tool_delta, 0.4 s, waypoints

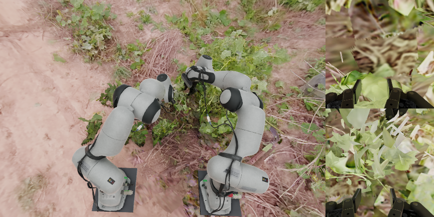R 218 1179 834, -26 96 -13, -46 -1 89, 55. L 95 1201 764, 23 97 13, -47 0 88, 49. Camera 1277, 2 87 50, 100 -2 0

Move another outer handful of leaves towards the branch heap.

R486498495501502498499 L517496489501498500501
